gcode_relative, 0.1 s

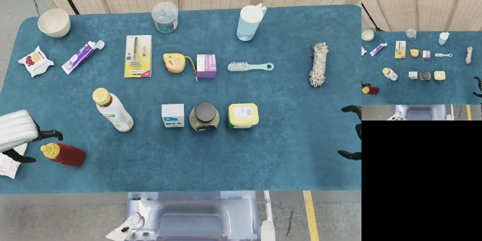R 310 -379 173, 37 54 -76, 89 2 45, 93, tips -33 75 127, -43 156 129, -41 81 83, -51 85 62, -65 76 51. L 273 376 152, -19 -26 -95, 63 -77 8, 76, tips -17 79 132, -8 144 146, 11 77 95, 23 85 78, 40 86 69. Camera 150 0 715, 33 4 -94, 1 -100 -4

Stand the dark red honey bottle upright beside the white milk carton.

T1 G91 G1 X0.0 Y0.0 Z0.0 A0.0 B0.0 C0.0 S97.5
T2 G91 G1 X-0.9 Y-0.9 Z-3.7 A0.0 B0.0 C0.0 S72.2
